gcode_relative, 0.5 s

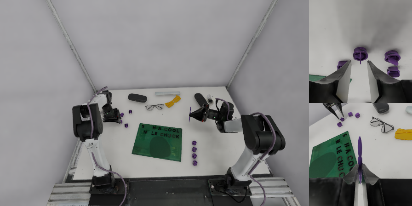R 371 -156 139, 38 92 -6, 87 -37 -32, 6. L 397 330 34, 1 -1 -100, 99 14 1, 31. Camera -115 52 825, 64 3 -76, 1 -100 -3

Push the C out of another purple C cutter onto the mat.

T1 G91 G1 X0.0 Y0.0 Z0.0 A0.0 B0.0 C0.0 S0.0
T2 G91 G1 X1.9 Y0.1 Z22.0 A1.3 B-1.3 C-27.3 S32.0
